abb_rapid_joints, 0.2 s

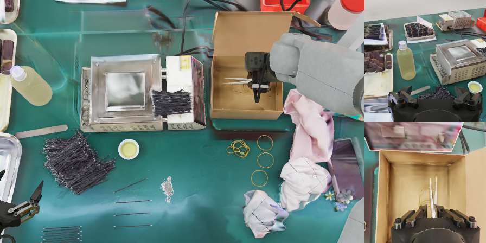R joints 43 65 -129 77 66 -8 -26, 565 -215 50, 16 15 -98, 99 -2 15, 18. L joints 116 -68 -72 -137 -24 33 32, 300 322 215, 78 -24 -57, -29 -96 -1, 89. Camera 171 -24 1212, 24 -1 -97, -3 -100 0
T_ROB_R: MoveAbsJ [42.8,64.5,-128.6,77.0,66.3,-7.7,-26.1], vmax, fine, tool0;
T_ROB_R: g_MoveTo 18.2;
T_ROB_L: MoveAbsJ [116.5,-68.2,-71.9,-136.9,-23.7,33.2,31.9], vmax, fine, tool0;
T_ROB_L: g_MoveTo 89.4;

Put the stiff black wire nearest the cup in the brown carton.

T_ROB_R: MoveAbsJ [51.2,62.2,-129.8,83.5,64.7,-7.1,-29.5], vmax, fine, tool0;
T_ROB_R: g_MoveTo 18.9;
